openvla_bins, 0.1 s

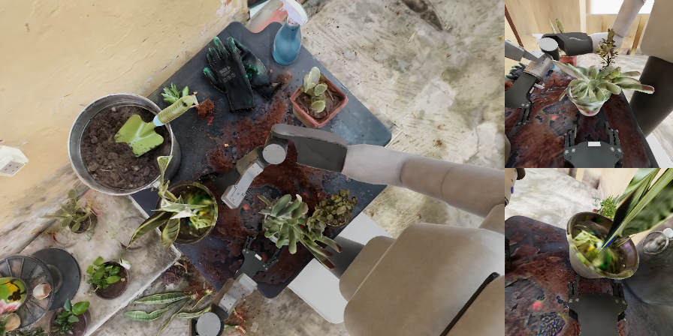R -128 76 904, -73 49 48, -65 -71 -27, 70. L 38 224 895, 56 -66 50, 79 61 -8, 70. Camera 944, 0 -12 -99

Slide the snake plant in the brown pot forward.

129 127 128 128 128 128 255 128 128 128 128 128 128 254
